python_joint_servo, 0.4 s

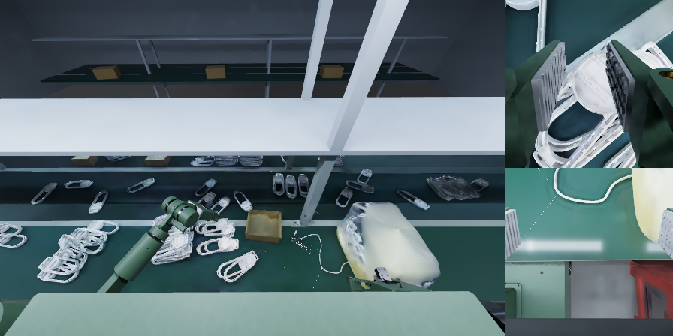R joints 63 -99 56 140 -31 -95 -166, 279 -370 203, 42 0 -91, -1 -100 0, 85. L joints -99 -99 123 -91 2 73 2, 593 184 106, 42 -28 -87, -58 -82 -2, 28. Torso joints 319. Base. Camera 110 0 888, 73 0 -68, 0 -100 -1
right.servo_j([1.100, -1.720, 0.979, 2.440, -0.546, -1.651, -2.890])
right.gripper.move(0.085)
left.servo_j([-1.721, -1.721, 2.144, -1.592, 0.041, 1.276, 0.039])
left.gripper.move(0.028)
torso.move(0.319)
base.move(0.000, 0.000, 0.000)

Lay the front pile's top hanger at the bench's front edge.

left.servo_j([-1.518, -1.700, 2.321, -1.727, 0.169, 1.272, 0.029])
left.gripper.move(0.030)
